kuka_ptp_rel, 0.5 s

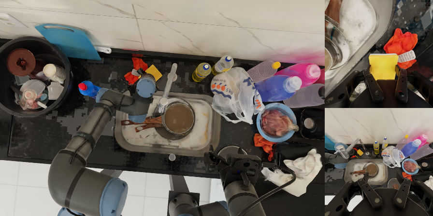R joints -72 -54 -111 -76 81 14, 375 -314 621, 51 -1 -86, 0 -100 1, 87. L joints -103 -127 -98 -29 97 -148, 662 -11 191, 30 6 -95, 67 70 25, 69. Camera 456 -100 1331, 5 0 -100, 8 -100 0

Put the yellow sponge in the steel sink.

L: PTP_REL {A1 -0.30, A2 3.57, A3 -1.77, A4 -2.32, A5 -0.09, A6 -1.64}
L: GRIP(28.7)
